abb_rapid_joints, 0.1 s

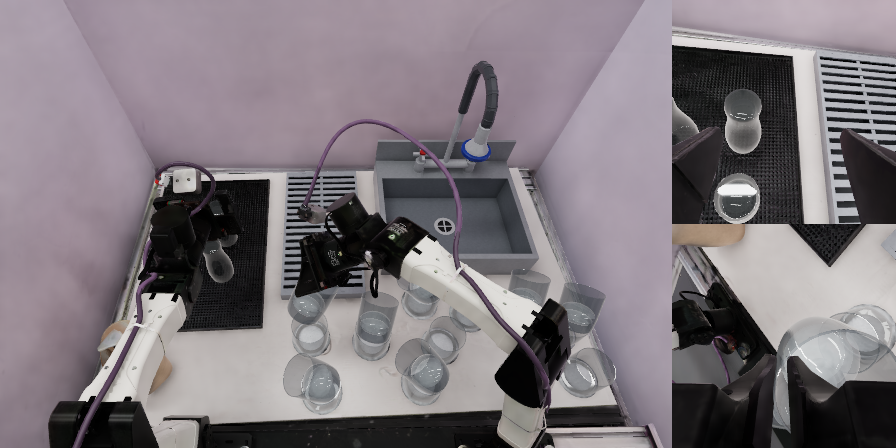R joints 46 109 103 -43 -29 25, 258 101 225, 5 76 -65, 56 -56 -61, 7. L joints -1 74 52 10 0 -9, 429 293 253, 98 -2 -21, 2 -99 16, 85. Camera -85 46 934, 57 -1 -82, 0 -100 1
T_ROB_R: MoveAbsJ [45.9,108.8,103.4,-43.2,-28.9,24.5], vmax, fine, tool0;
T_ROB_R: g_MoveTo 7.4;
T_ROB_L: MoveAbsJ [-0.8,74.4,52.3,9.8,0.3,-9.4], vmax, fine, tool0;
T_ROB_L: g_MoveTo 84.8;

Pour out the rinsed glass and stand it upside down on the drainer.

T_ROB_R: MoveAbsJ [44.6,103.9,103.1,-41.3,-22.7,19.1], vmax, fine, tool0;
T_ROB_R: g_MoveTo 0.0;
T_ROB_L: MoveAbsJ [-3.0,80.3,58.5,7.8,4.0,-20.4], vmax, fine, tool0;
T_ROB_L: g_MoveTo 85.0;
